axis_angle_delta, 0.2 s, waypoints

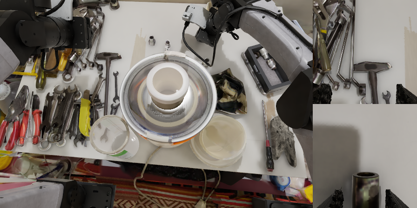R 545 -25 21, 35 24 -90, 90 -35 26, 37. L 406 309 186, 62 -1 -78, 0 -100 0, 56. Camera 86 67 600, 32 7 -94, 9 -100 -4

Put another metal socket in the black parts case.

right rotation: 0.59 0.01 -0.81 0.1; gripper: 3.1
left rotation: 0.02 1.00 -0.02 0.1; gripper: 5.6
